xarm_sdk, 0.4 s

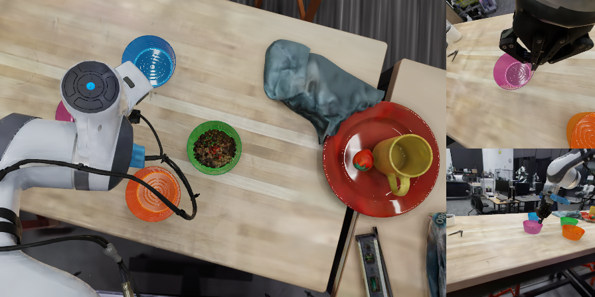R 548 116 51, 1 24 -97, -2 -97 -24, 2. Camera 455 -133 823, 5 0 -100, 5 -100 0
arm.set_servo_cartesian([548.3, 116.4, 50.5, -166.1, -0.1, -1.2])
arm.set_gripper_position(21)

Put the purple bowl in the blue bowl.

arm.set_servo_cartesian([570.0, 93.4, 101.8, -166.6, 0.1, -1.0])
arm.set_gripper_position(0)
